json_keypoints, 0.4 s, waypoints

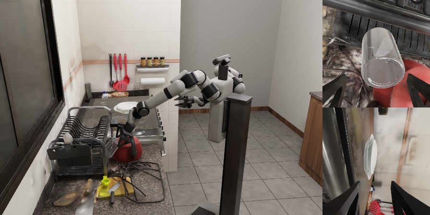R 403 -32 170, 76 63 -14, 10 11 99, 40. L 332 637 144, 51 30 -81, 75 -61 24, 79. Base. Camera -729 1658 870, 56 -75 -34, -80 -60 0
{"right": {"points": [311.4, -107.9, 187.3, 399.6, -34.9, 140.5, 405.5, -28.6, 199.7]}, "left": {"points": [271.1, 600.9, 240.7, 368.8, 606.5, 155.5, 294.8, 667.1, 131.7]}, "base": [0.0, 0.0, 0.000]}

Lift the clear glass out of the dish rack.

{"right": {"points": [311.5, -108.0, 187.3, 399.8, -35.0, 140.7, 405.6, -28.7, 199.6]}, "left": {"points": [287.5, 613.2, 214.4, 385.8, 618.4, 129.7, 310.9, 678.7, 104.7]}}
